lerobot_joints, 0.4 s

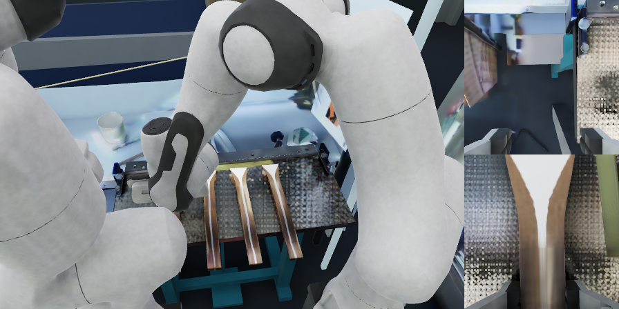R joints 44 33 4 -131 -8 164 101, 336 160 15, 1 0 -100, -1 -100 0, 32. L joints 8 -9 24 -165 9 157 69, 305 401 142, 0 0 -100, 0 -100 0, 56. Camera -230 71 744, 71 -10 -70, -14 -99 0
{"right_j1.pos": 44.1, "right_j2.pos": 33.0, "right_j3.pos": 3.8, "right_j4.pos": -131.1, "right_j5.pos": -8.2, "right_j6.pos": 164.1, "right_j7.pos": 100.7, "right_grip.pos": 41, "left_j1.pos": 7.5, "left_j2.pos": -8.8, "left_j3.pos": 23.9, "left_j4.pos": -165.4, "left_j5.pos": 8.6, "left_j6.pos": 157.2, "left_j7.pos": 68.5, "left_grip.pos": 72}

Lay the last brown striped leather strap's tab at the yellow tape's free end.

{"right_j1.pos": 44.1, "right_j2.pos": 32.9, "right_j3.pos": 3.8, "right_j4.pos": -131.3, "right_j5.pos": -8.2, "right_j6.pos": 164.0, "right_j7.pos": 100.7, "right_grip.pos": 74, "left_j1.pos": 7.5, "left_j2.pos": -8.8, "left_j3.pos": 23.9, "left_j4.pos": -165.4, "left_j5.pos": 8.7, "left_j6.pos": 157.2, "left_j7.pos": 68.5, "left_grip.pos": 74}
